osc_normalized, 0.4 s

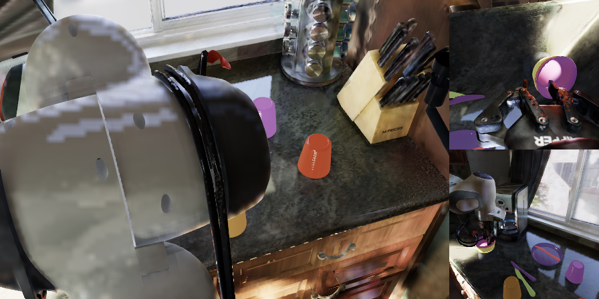R 454 69 115, 4 25 -97, 16 95 25, 44. Camera -201 -12 860, 67 -20 -72, -29 -96 0

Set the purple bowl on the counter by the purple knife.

[-0.001, 0.000, 0.000, 0.000, 0.000, 0.000, -0.01]
